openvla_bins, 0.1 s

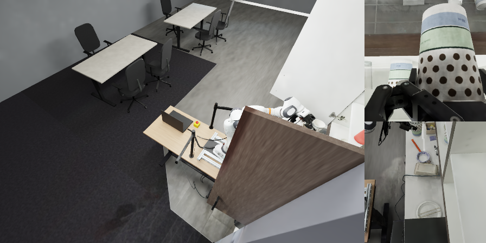R 1128 52 1453, 70 71 4, 61 -63 49, 82. Camera 1880, 0 -62 -78

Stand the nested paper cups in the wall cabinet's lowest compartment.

139 120 115 127 125 125 235
